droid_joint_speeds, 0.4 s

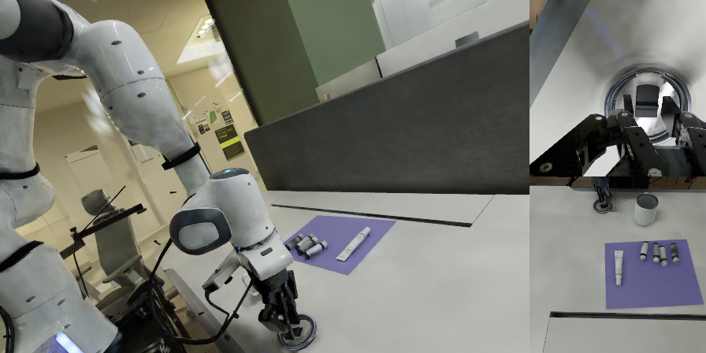R joints -33 38 2 -144 5 178 21, 350 -221 25, -2 2 -100, 86 51 -1, 34. Camera 169 -671 429, 49 85 -19, 76 -53 -39

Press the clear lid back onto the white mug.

[0.03, 0.03, -0.02, 0.02, 0.00, 0.01, 0.01, 0.63]
